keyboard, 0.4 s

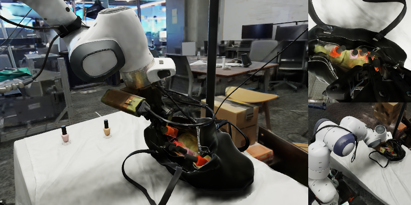R 11 268 576, 27 93 26, -69 -1 73, 17. Camera 421, -1 31 95, 100 4 0

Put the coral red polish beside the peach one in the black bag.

> d12 f13 w11 x17
